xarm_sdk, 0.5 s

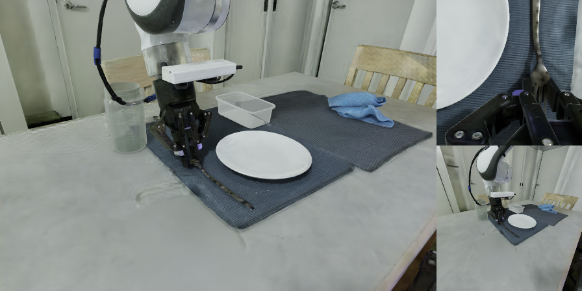R 590 228 19, -37 0 -93, -1 100 0, 22. Camera 180 517 321, 66 -58 -47, -64 -76 4
arm.set_servo_cartesian([589.9, 227.6, 19.0, 179.8, -21.7, -179.5])
arm.set_gripper_position(212)

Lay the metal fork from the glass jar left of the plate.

arm.set_servo_cartesian([587.8, 225.3, 21.1, 179.8, -22.1, -179.2])
arm.set_gripper_position(37)
